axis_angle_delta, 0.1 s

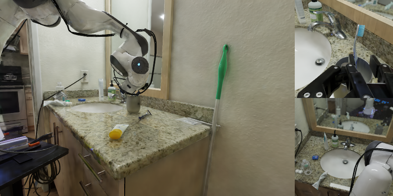R 520 -443 148, 82 47 -34, 50 -87 1, 32. Camera -269 -847 228, 91 38 -15, 39 -92 3

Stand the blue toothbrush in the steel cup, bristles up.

position: -2.8 -1.0 5.1; rotation: 0.31 0.15 0.94 1.5; gripper: 5.1
